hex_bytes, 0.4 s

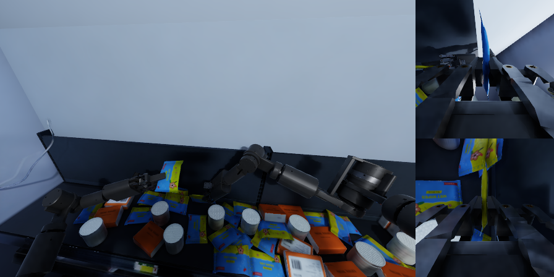R -8 564 499, -42 84 35, 12 -33 94, 7. L -171 379 424, 95 -25 17, -15 -88 -45, 8. Base. Camera 653, 0 44 90, 100 -1 0

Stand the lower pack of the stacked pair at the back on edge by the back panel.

7E27FF83F81C7FD815F99800800800800800800F92800800800
